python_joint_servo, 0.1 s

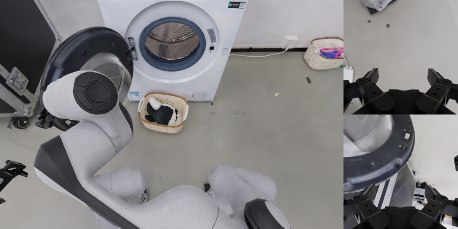R joints -15 -45 60 -97 52 125 102, 171 376 668, 38 69 -62, -92 30 -23, 85. L joints 12 -74 40 -133 43 70 115, -15 573 427, -1 2 -100, -89 46 2, 85. Camera -137 36 1106, 51 -2 -86, -2 -100 1
right.servo_j([-0.258, -0.782, 1.042, -1.695, 0.906, 2.184, 1.786])
right.gripper.move(0.085)
left.servo_j([0.212, -1.292, 0.700, -2.325, 0.743, 1.218, 2.008])
left.gripper.move(0.085)

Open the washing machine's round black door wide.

finish()
